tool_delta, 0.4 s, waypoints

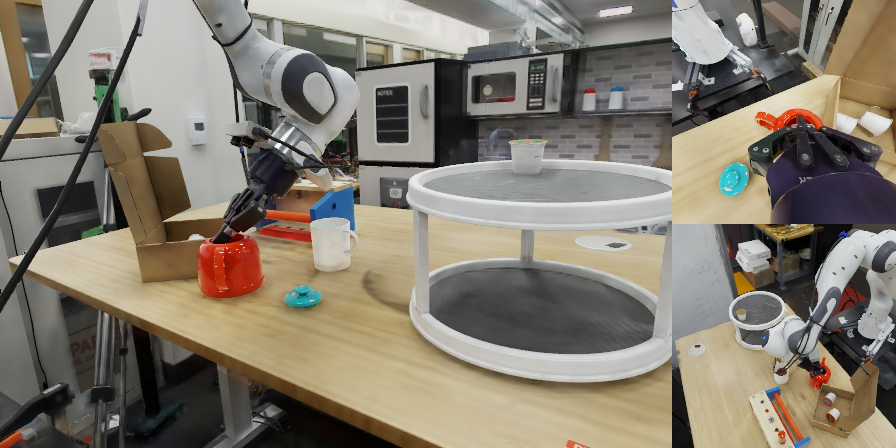R -203 203 703, -65 68 -33, -44 2 90, 0. Camera 288, -2 26 97, 100 6 0

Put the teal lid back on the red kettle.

R512497471500501500501
